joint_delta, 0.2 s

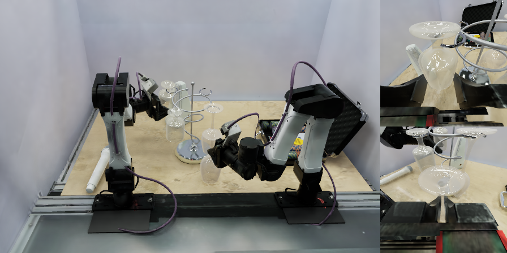R joints 95 92 17 75 64 -2, 126 8 129, 85 52 -1, 52 -85 1, 9. L joints 4 93 35 57 65 10, 375 174 173, 47 -88 0, -87 -46 -18, 67. Camera -726 118 761, 85 -3 -53, -3 -100 1

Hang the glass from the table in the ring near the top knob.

R501448508417498498491 L480495480513480499489
